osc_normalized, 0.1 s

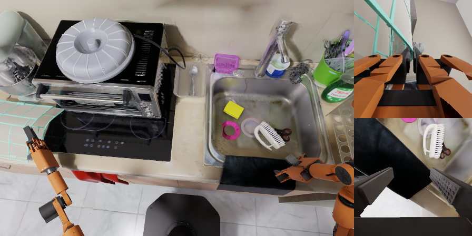R 363 -395 200, 24 1 -97, 63 -76 15, 72. L 410 647 282, 75 63 21, -19 -10 98, 5. Camera 176 -14 1037, 40 7 -91, 9 -100 -4

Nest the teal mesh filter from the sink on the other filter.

[0.000, 0.000, 0.000, 0.000, 0.000, 0.000, -0.98, 0.000, 0.000, 0.000, 0.000, 0.000, 0.000, 1.00]
